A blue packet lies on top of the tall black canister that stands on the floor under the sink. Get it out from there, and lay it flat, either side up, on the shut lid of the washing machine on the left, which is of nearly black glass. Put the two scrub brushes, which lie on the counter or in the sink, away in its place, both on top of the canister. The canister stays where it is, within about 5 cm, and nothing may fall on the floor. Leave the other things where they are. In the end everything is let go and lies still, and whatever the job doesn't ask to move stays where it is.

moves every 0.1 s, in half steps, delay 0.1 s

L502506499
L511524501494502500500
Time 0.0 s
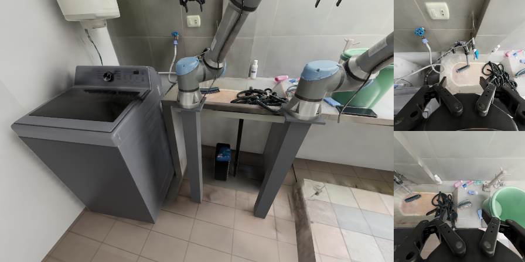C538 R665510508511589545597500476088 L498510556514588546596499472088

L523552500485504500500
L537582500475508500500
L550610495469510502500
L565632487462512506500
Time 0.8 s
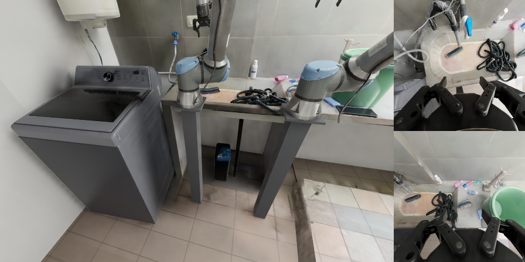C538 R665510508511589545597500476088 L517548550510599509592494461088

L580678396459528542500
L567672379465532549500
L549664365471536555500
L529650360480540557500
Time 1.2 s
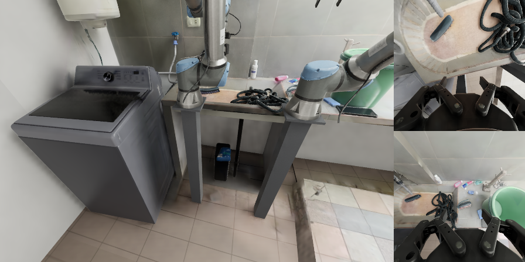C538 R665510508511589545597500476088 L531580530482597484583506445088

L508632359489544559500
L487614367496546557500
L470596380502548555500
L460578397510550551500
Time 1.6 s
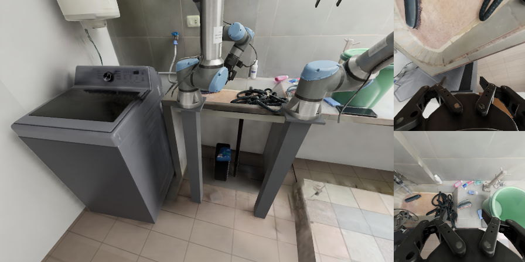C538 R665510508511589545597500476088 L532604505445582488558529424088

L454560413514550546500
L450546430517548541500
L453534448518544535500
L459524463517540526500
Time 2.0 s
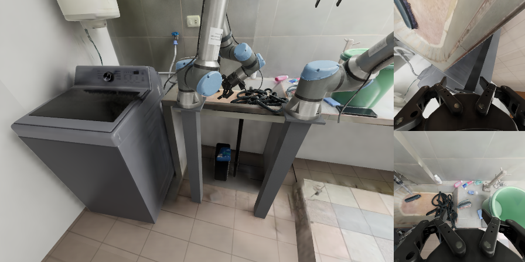C538 R665510508511589545597500476088 L523615489424563516522548415088

L466514474515534519500
L475510484512526513500
L485506491506516509500
L495502497503506503500
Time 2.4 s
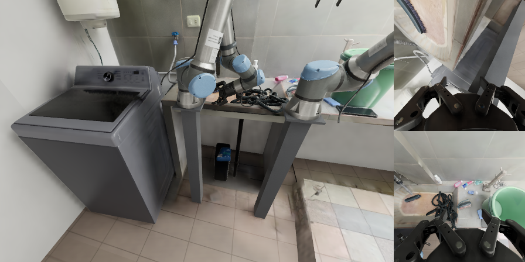C538 R665510508511589545597500476088 L518617485422551536498556417088

hold
hold
hold
hold
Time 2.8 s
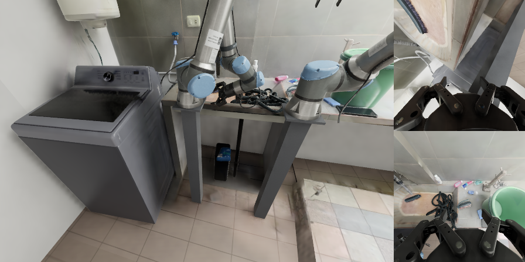C538 R665510508511589545597500476088 L517618484422550538497557418088

L506504498
L519516495502504501500
L538534486504508501500
L555554475508512500500
L566574462510514499500
L570596446513516501500
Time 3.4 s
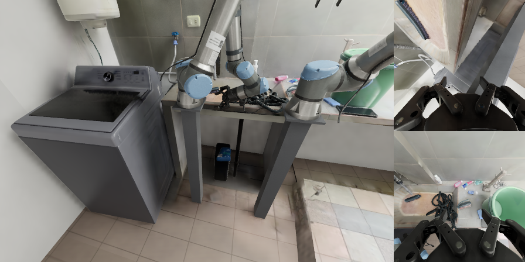C538 R665510508511589545597500476088 L525624481424548544492560420088

L566616431515520500500
L553636418516522498500
L535652408518524497500
L511664402520524497500
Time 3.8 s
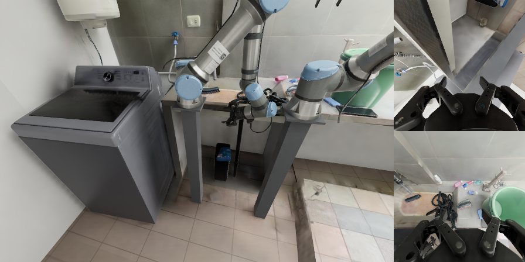C538 R665510508511589545597500476088 L536646469431544558483567428088

L487670404520524497500
L462670413519522495500
L443664426519522493500
L431652442519522493500
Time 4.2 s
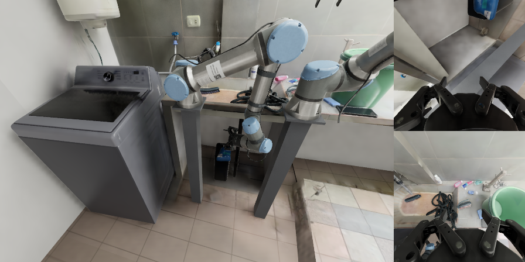C538 R665510508511589545597500476088 L534677452442538572475576440088

L425634460515520494500
L429612475513516494500
L441582487509512495500
L461550494505506497500
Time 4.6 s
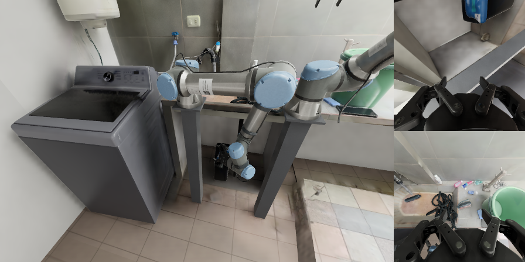C538 R665510508511589545597500476088 L521700445453533582472582451088

L483522498
L494506502
L498502501
hold
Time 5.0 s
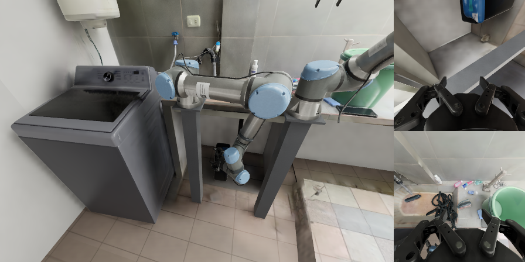C538 R665510508511589545597500476088 L518704444455532583472583453088

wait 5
L504506501
L519522503503500497500
L540546510507498494500
L562570517511498489500
L577588525513496488500
L587604533515496486500
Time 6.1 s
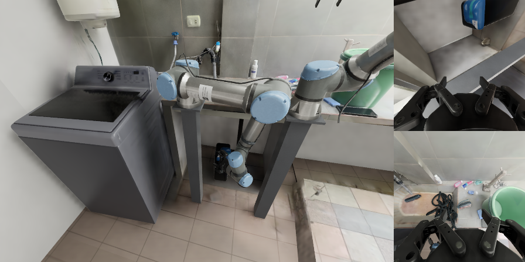C538 R665510508511589545597500476088 L526714446455530584476587456088

L590614544517496485500
L591620554518496483500
L587622564520496482500
L579620570518496483500
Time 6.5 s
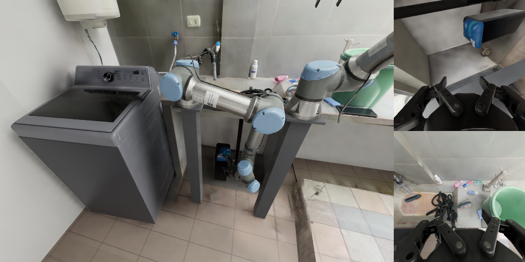C538 R665510508511589545597500476088 L542735454456525586486593466088

L568614577518496483500
L558604578518496483500
L546594579516498483500
L536580573515498486500
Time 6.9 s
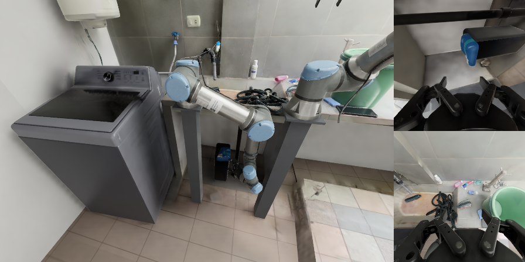C538 R665510508511589545597500476088 L555755468456520588498597477088

L524566566513498488500
L516552554512498491500
L509538541509500494500
L505522526505500495500
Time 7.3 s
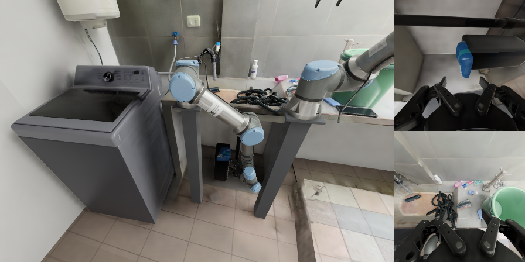C538 R665510508511589545597500476088 L559767479456516589505599485088

L503508512
L501502504
hold
hold
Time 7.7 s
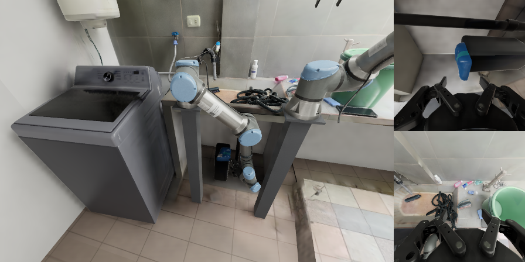C538 R665510508511589545597500476088 L559769481457516589507599486088

hold
L491506527502498501500
L466520583510496506500
L439534628515494509500
L437532614512494507500
L464518557507496502500
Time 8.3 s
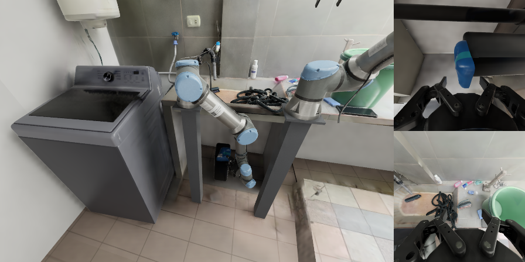C538 R665510508511589545597500476088 L553773496454509588504600492088

L490504515
hold
hold
hold
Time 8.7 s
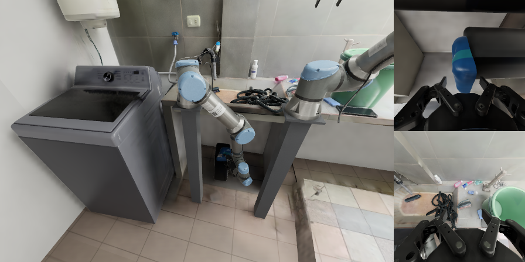C538 R665510508511589545597500476088 L549774501453507588503600494088

hold
L502500499500502500460
L500500500500500500460
L500500500500500500460
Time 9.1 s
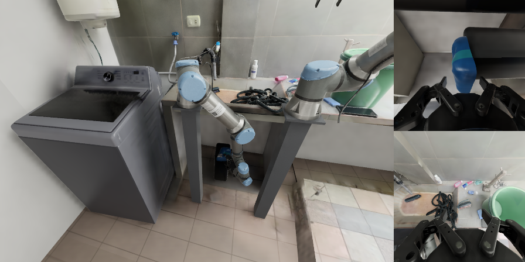C538 R665510508511589545597500476088 L550774501453507588504600494080

L500500500500500500460
L502500499500500500460
L502500499500500500460
L500500500500500500461
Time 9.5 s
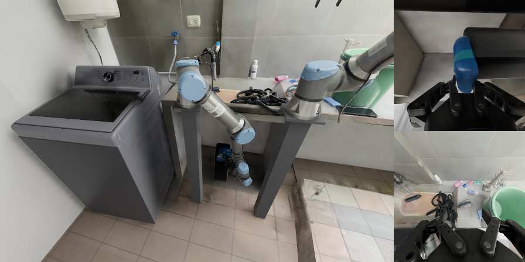C538 R665510508511589545597500476088 L550774501453507588503600494039

L498500501500500500463
L498500501500500500463
L500500500500500500463
hold
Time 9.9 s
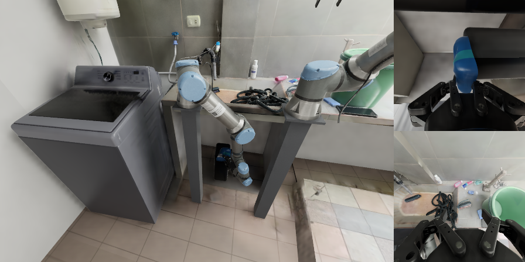C538 R665510508511589545597500476088 L550774501453507588503600494037

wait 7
L505478480497504505490
L510456458494506508490
L511428431490506511490
L513416418490502509490
L510402414489500507490
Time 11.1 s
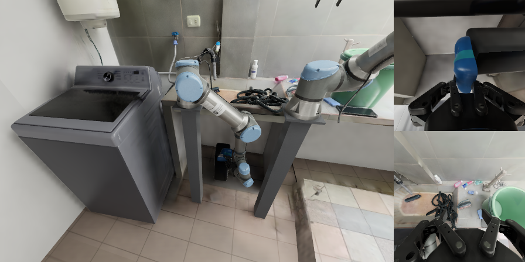C538 R665510508511589545597500476088 L550766492455508589498599490036

L511398418491498505490
L507394426491496505490
L506392428491496505490
L503388433490496503490
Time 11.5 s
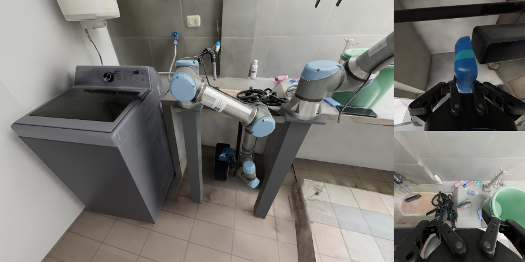C538 R665510508511589545597500476088 L552747478454512588495599484036

L501386435492496502490
L501384440494494500490
L497384441494494500490
L496382445493494498490
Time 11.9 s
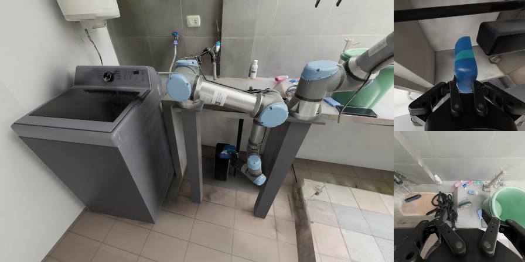C538 R665510508511589545597500476088 L552726466451516586495598479036

L494382448493494498490
L493378452495494497490
L492378453495494497490
L491376457495494495490
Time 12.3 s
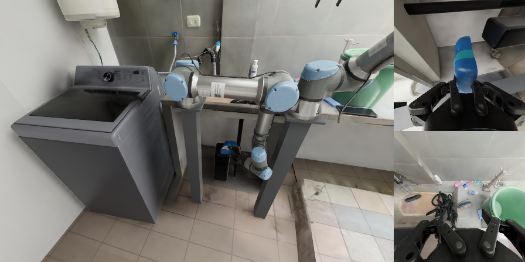C538 R665510508511589545597500476088 L550704457448520583497597475036

L487376460495492495490
L486376464495492495490
L484376465497492495490
L484374471496490493490
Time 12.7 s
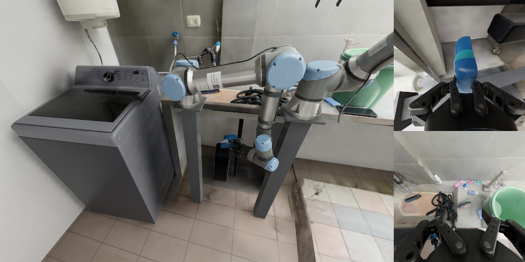C538 R665510508511589545597500476088 L548682450445524580501596472036

L485372473496490493490
L482372480496490493490
L481372484496490493490
L480372493496488493490
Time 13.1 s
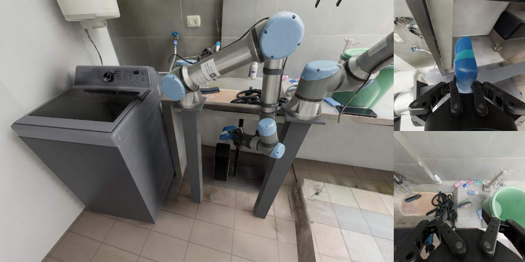C538 R665510508511589545597500476088 L545659445441528576507595470036

L481372499495488491490
L481374513495488491490
L481374524495488491490
L482378542496486493490
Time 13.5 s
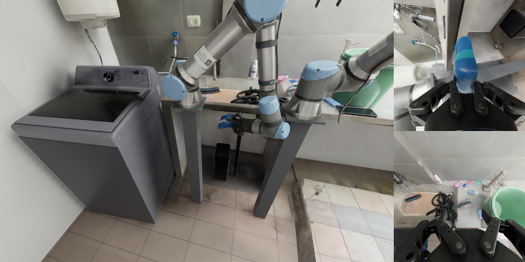C538 R665510508511589545597500476088 L541635446437534570515594468035

L483384552498484492490
L482394571498482492490
L482400579498482492490
L476408587497482495490
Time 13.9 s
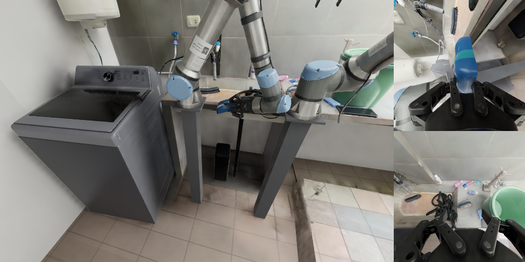C538 R665510508511589545597500476088 L538615456432538563523592468035

L472412590497482495490
L460418591497480495490
L454420591498478494490
L440424586497474495490
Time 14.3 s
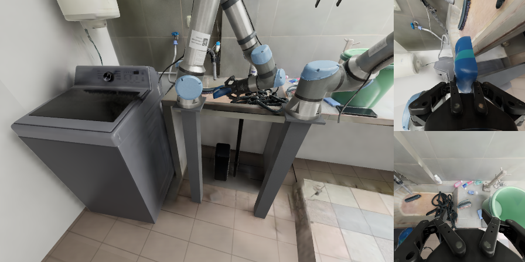C538 R665510508511589545597500476088 L532599473426542553530590470035

L433426582497474495490
L423426574495472495490
L419426569497472497490
L413426562495470497490
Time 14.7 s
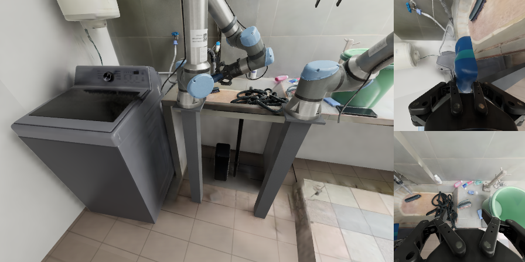C538 R665510508511589545597500476088 L519585487420546539538589474035

L410428557497470497490
L405428548495468497490
L402426545497468497490
L400426535495468497490
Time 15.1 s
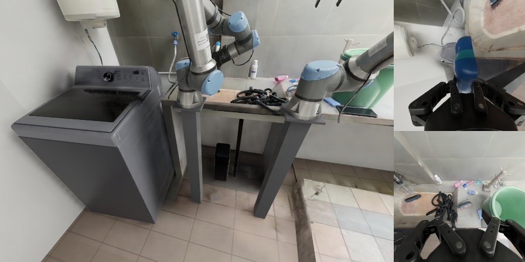C538 R665510508511589545597500476088 L503572497415548521545587480035

L396426530496468499490
L396426520494468500490
L395424518496468501490
L394424507496466501490
